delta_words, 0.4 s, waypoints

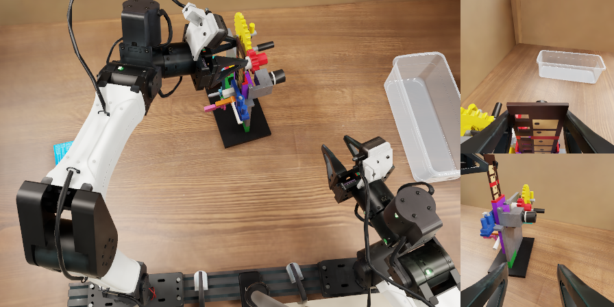R 195 651 273, -41 14 90, 91 1 42, 45. L 9 583 433, 92 25 31, 32 1 -95, 44. Camera 891, -1 93 37, 100 1 0

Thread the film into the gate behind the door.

R right 0 open 1 L left 1 down 24 near 1 tipnear 5 ccw 1 close 3
